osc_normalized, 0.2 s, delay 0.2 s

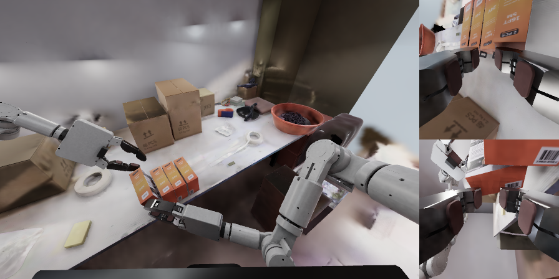R 327 244 94, 28 96 -1, -1 0 -100, 45. L 511 333 143, 10 -73 -68, -52 54 -66, 45. Base. Camera 56 2 639, 79 1 -62, -1 -100 -2

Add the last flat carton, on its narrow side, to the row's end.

[-0.003, -0.003, -0.006, -0.001, -0.006, -0.008, 0.11, 0.002, -0.009, -0.006, -0.012, -0.004, 0.010, 0.12, 0.000, 0.000, 0.000]
